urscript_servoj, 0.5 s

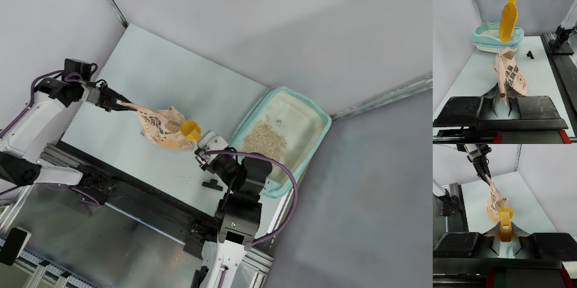R joints 9 91 107 -50 -55 -31, 353 -118 392, 34 88 -33, 94 -35 4, 21. L joints 6 99 80 -47 82 71, 371 188 252, 18 -98 -12, -98 -16 -10, 11. Camera 313 -176 907, 11 4 -99, 44 -90 1
servoj([0.1553, 1.5889, 1.8652, -0.8787, -0.9570, -0.5443]) # right
rq_move(193) # right
servoj([0.1112, 1.7229, 1.4005, -0.8151, 1.4307, 1.2367]) # left
rq_move(222) # left

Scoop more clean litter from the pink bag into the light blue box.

rq_move(255) # right
servoj([0.1101, 1.6668, 1.3324, -0.7678, 1.4186, 1.2044]) # left
rq_move(255) # left
